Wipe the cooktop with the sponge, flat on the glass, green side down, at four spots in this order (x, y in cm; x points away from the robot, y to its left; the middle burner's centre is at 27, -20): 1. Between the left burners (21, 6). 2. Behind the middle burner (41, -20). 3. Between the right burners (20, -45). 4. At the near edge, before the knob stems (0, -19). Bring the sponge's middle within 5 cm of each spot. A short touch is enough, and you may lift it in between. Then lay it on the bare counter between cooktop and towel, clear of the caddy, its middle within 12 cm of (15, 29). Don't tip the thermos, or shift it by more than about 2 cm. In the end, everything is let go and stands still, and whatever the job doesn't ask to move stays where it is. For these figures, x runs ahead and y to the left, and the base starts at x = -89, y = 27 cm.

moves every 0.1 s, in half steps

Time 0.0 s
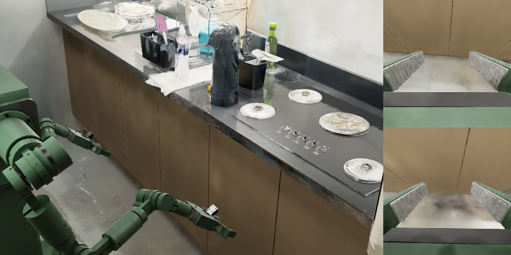C528 R533793610560565547559504419087e426749519 L397805767561565546561498421087e281752686 E500528

R500486500e500486500 L500486500e500486500 B500500502
R500472500e500472500 L500472500e500472500
R500464500e500464500 L500464500e500464500
R500464500e500464500 L500464500e500464500
R500464500e500464500 L500464500e500464500
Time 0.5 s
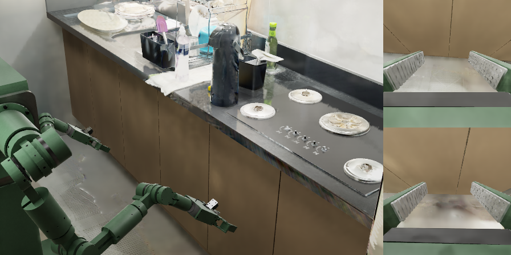C528 R533786610560565547559504419087e426742519 L397799767561565546561498421086e281745686 E500528

R500464500e500464500 L500464500e500464500
R500464500e500464500 L500464500e500464500
R500464500e500464500 L500464500e500464500
R500464500e500464500 L500464500e500464500
R500470500e500470500 L500470500e500470500
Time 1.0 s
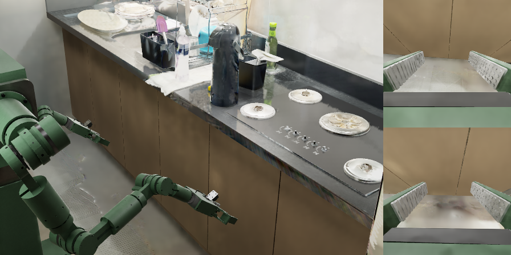C528 R533778610560565547559504419087e426734519 L397791767561565546561498421086e281738686 E500528

R500484500e500484500 L500484500e500484500
R500496500e500492500 L500496500e500490500
R500498500e497492500 Le500492500
Re499496502 Le500496500
Re500498500 Le500498500
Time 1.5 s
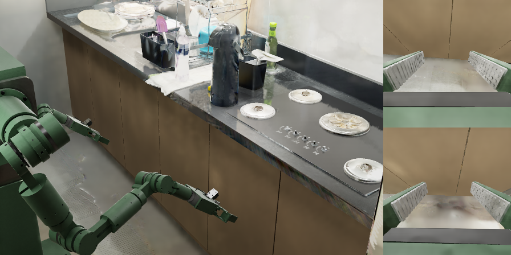C528 R533776610560565547559504419087e426732519 L397789767561565546561498421086e281736686 E500528

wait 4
R502498497e502498497
R512498481499502502500e510496487
R523496462500504503500e519494474
R535492444500506503500e529490462
R542488424499508504500e537486450
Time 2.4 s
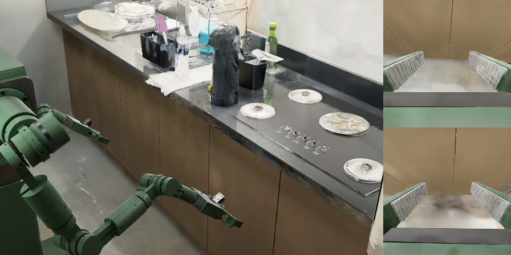C528 R537776603559567545557505418087e430731514 L397789767561565546561498421086e281736686 E500528

R549482409500510507500e544478438
R554474395500510507500e550470427
R555462386500510507500e551462418
R551452378498512509500e553452412
R547442375498512509500e550440407
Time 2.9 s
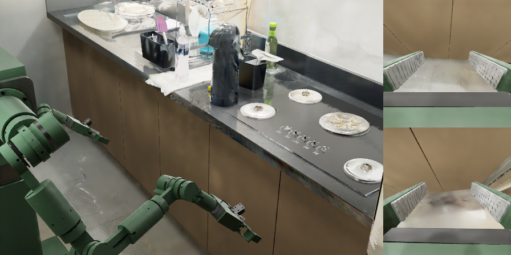C528 R551767571557572539547510412087e444720492 L397789767560565546561498421086e281736686 E500528

R539430372498510509500e545428401
R527420370497510508500e537416398
R515412371496510509500e529404399
R501406376496510512500e521394403
R487400380496510512500e508386406
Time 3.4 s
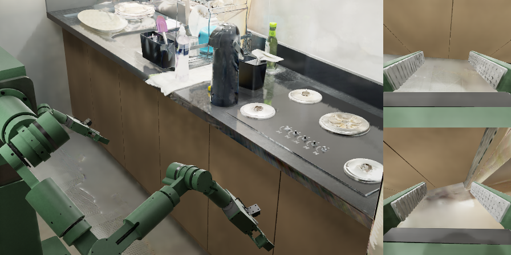C528 R554745538552579532537512408087e452696466 L397789767560565546561498421086e281736686 E500528

R471398386494508511500e496380412
R457400395492508511500e485374421
R443402402492510514500e475370431
R430406410492510514500e463370440
R420412417489510514500e453374452
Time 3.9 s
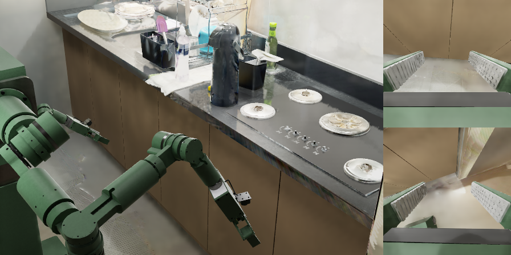C528 R538719513543587522528510405087e445663447 L397789767560565546561498421086e281736686 E500528

R411420425488510516500e448378463
R407424435489510514500e439384471
R402432444489510514500e433392482
R404442451490510513500e434404491
R407450457490510513500e436414499
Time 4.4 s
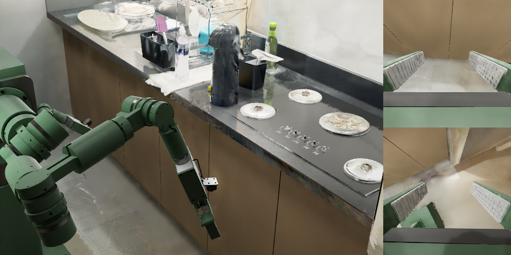C528 R512702497532594510518505402087e430635441 L397789767560565546561498421086e281735686 E500528

R412456467492512514500e439424504
R422466474493510512500e446436509
R431474478493508510500e450450510
R445478484495508506500e460462510
R461484488496506505500e468474509
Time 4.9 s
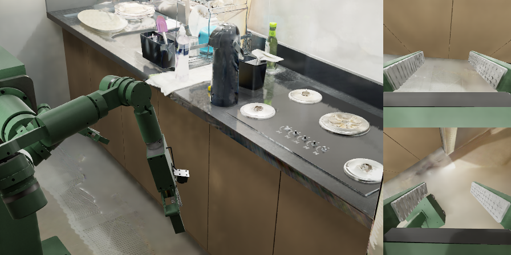C528 R494695492523597503509501400087e418621443 L397789767561565546561498421086e281735686 E500528

R478490493e482484507
R491496498e494494505
hold
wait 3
B504498504
B509496509
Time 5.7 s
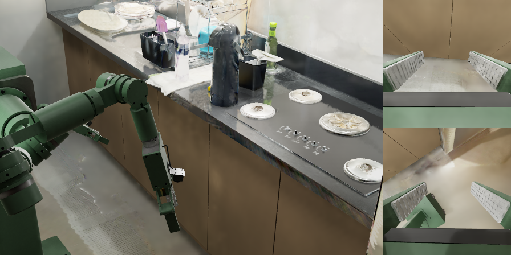C528 R492694492522597502509500400087e417619444 L397789767560565546561498421086e281735686 E500528

B513494513
B516492515
B517491517
B518491517
B518491517
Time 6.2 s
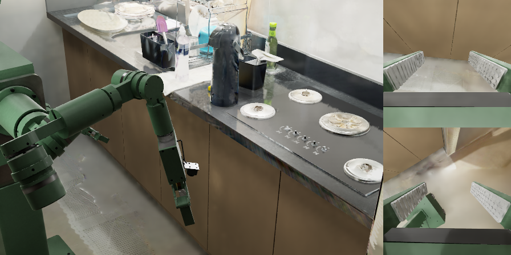C528 R500694498522597503512500401087e425619447 L396789770559565548564498423086e282735685 E500528

B518491517
B517491517
B517491518
B517491518
B517491517
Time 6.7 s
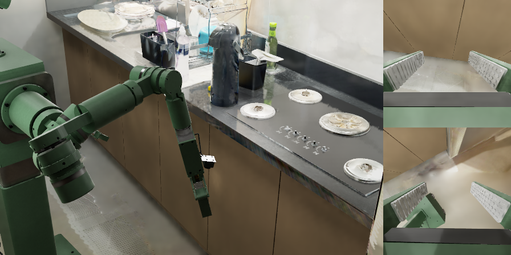C528 R510694507522597504516500401087e438619453 L394789774557565550567498426086e285735684 E500528

B518491517
B518490517
B518490517
B517490518
B517491518
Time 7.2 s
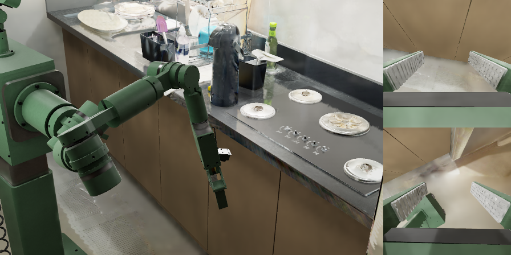C528 R520694515522597505520500402087e450619459 L393789778555565553570498429086e287735683 E500528

B517491518
B517491517
B517491517
B517491517
B517491517
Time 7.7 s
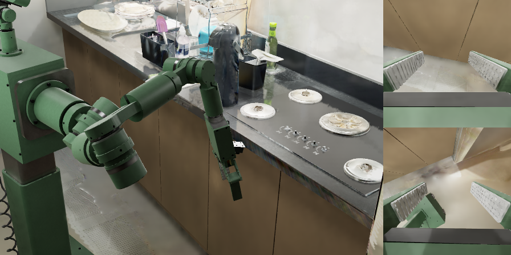C528 R528694523522597505524500403087e460619464 L392789781553565555573498432086e289735682 E500528

B518491517
B518491518
B518491518
B517491517
B517490517
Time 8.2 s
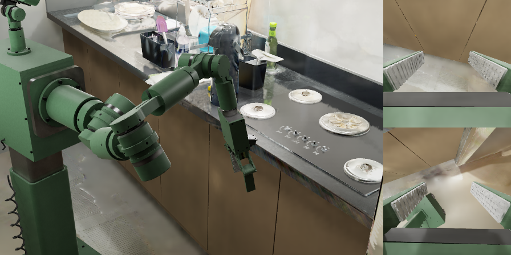C528 R538694534522597506528500404087e473619471 L390789785550565557576498435086e292735682 E500528

B517490517
B517490517
B517491518
B517491518
B517491518
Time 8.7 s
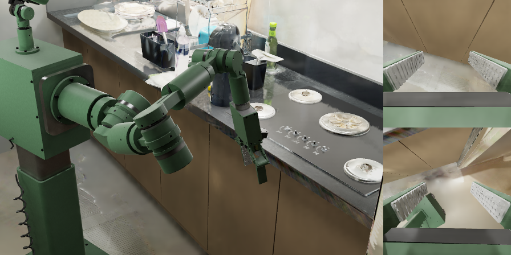C528 R546694543521597507532500405087e484619478 L388789788548565559579498438086e294735681 E500528

B517491517
B518491517
B518491517
B518490517
B517490517
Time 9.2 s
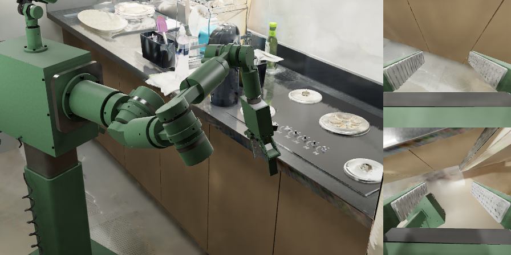C528 R553694552521597508536500407087e493619485 L386789791545565561581498441086e296735680 E500528

B517490518
B517491518
B517491517
B517491517
B517491517
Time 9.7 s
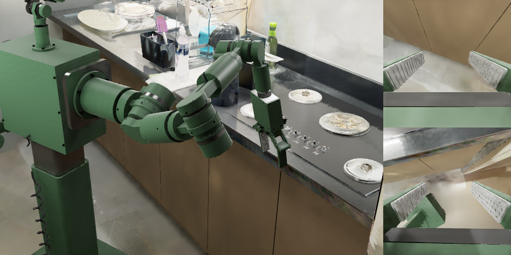C528 R561694564521597509540500408087e505619494 L384789794543565563583498445086e299735680 E500528

B517490517
B517490518
B517490517
B517491517
B517491517
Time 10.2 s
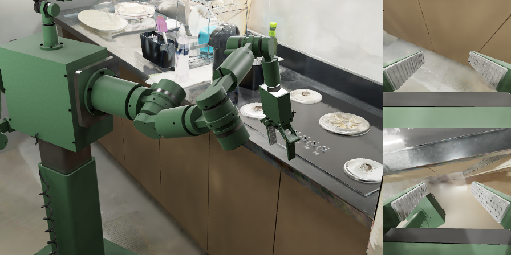C528 R569694574520597510544500410087e515619502 L381789797540565564586498448086e302735679 E500528

B517491517
B517490518
B517490518
B517490518
B517491517
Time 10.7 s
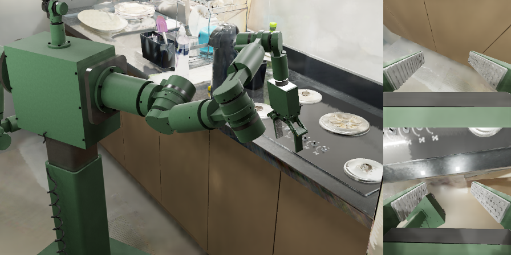C528 R575694585520597511548500412087e525619511 L379789800537565566588498452086e304735679 E500528

B517491517
B517491517
B517490517
B517490518
B517490518
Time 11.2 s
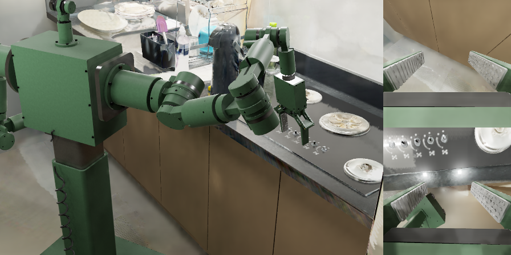C528 R582694596519597512551500414087e534619519 L376789803535565567590498456086e307735679 E500528

B517491517
B517491517
B517491517
B517491517
B517490518
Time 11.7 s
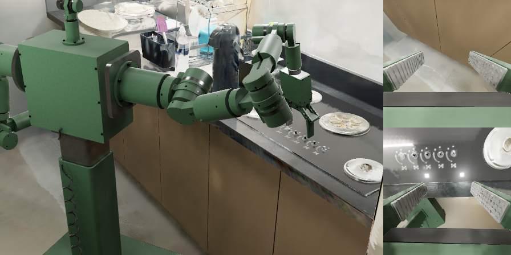C528 R587694607519597512555500416087e543619529 L374789806532565569591498459086e310735679 E500528

B517490518
B517490518
B517490517
B517491517
B517491517
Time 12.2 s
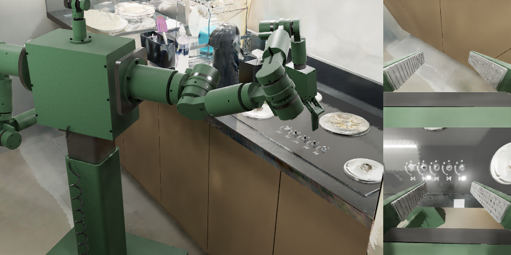C528 R593694619518597513558500419087e552619539 L371789808529565570593498463086e312735679 E500528

B517491517
B517491517
B518491518
B518491518
B518491518
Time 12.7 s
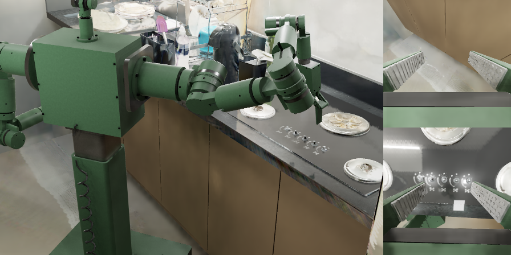C528 R598694630518597514561500421087e560619549 L369789810526565571594498467086e315735679 E500528

B518492517
B518492517
B518492517
B518492517
B517492517
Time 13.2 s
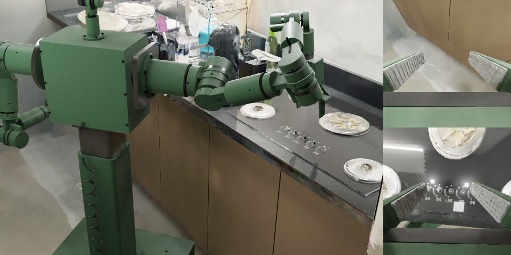C528 R602694642517597515564500424087e568619559 L366789813523565572596498471086e318735679 E500528

B517492517
B517492518
B518492518
B518492518
B518492517
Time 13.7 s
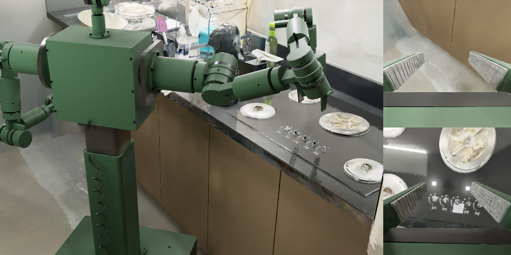C528 R606694654517597515568500426087e575619570 L363789815520565573597498475086e320735679 E500528

B518491517
B518491517
B518491517
B518492517
B518492518
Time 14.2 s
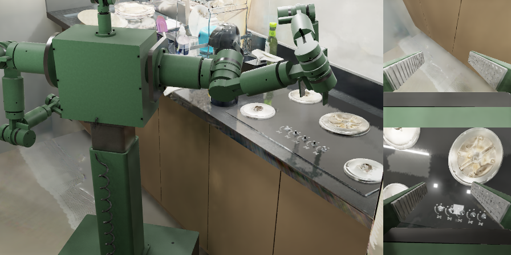C528 R610694666516597516571500429087e582619581 L360789817517565574598498479086e323735680 E500528

B517492518
B517492518
B517492517
B518492517
B518492517
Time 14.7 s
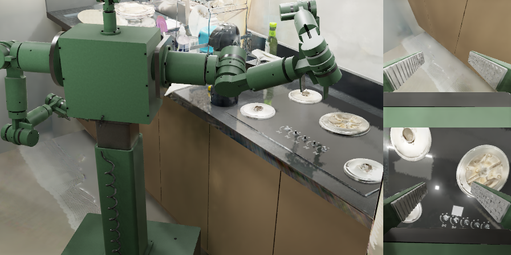C528 R612694679515597517573500432087e589619592 L357789819514565575599498483086e326735680 E500528

B518491517
B518491517
B518491517
B518491517
B518492518
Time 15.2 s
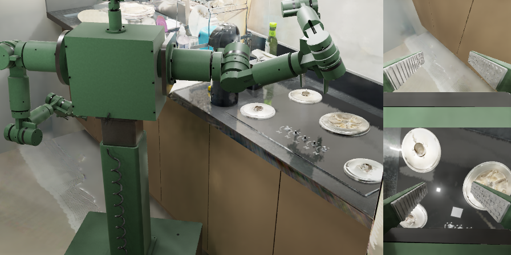C528 R615694690515597517576500435087e594619602 L354789820511565575599498487086e328735681 E500528

B518492518
B517492518
B513494513
B508496508
B505498504
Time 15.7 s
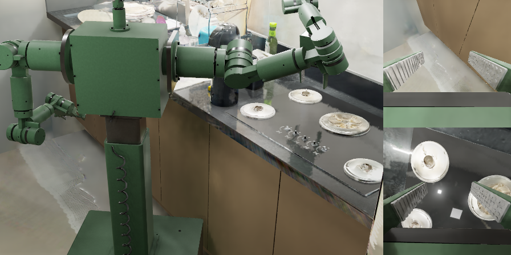C528 R616694701514597518578500438087e599619613 L351789822508565575600498490086e330735681 E500528

hold
hold
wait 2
R487494509498500502500
R472490519496500502500
R440482541490498505500
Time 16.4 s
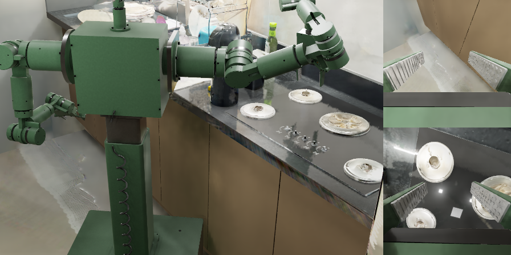C528 R611692705512598516579500438087e599614619 L351789822508565575600498491086e330735681 E500528

R414474558489498509500
R400472563487498509500
R397470566487498508500
R399472568489498505500
R403474565490498505500
